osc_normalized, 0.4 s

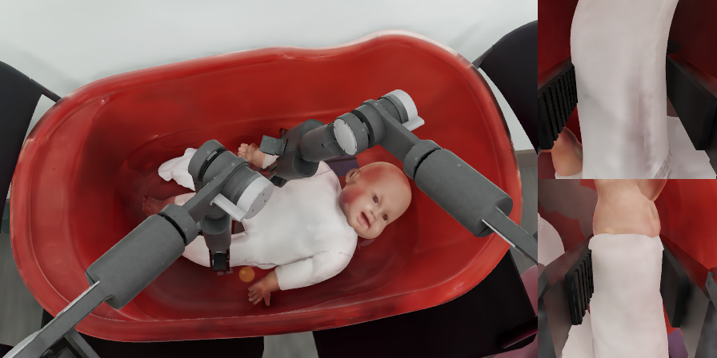R 675 0 65, 36 27 -89, 88 -42 23, 32. L 531 105 30, -4 1 -100, 99 -14 -4, 50. Camera 175 76 1104, 41 -6 -91, -15 -99 0

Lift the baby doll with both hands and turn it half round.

[0.008, -0.007, 0.040, -0.006, -0.016, -0.019, 0.27, -0.003, -0.003, 0.004, -0.001, 0.004, 0.012, 0.73]
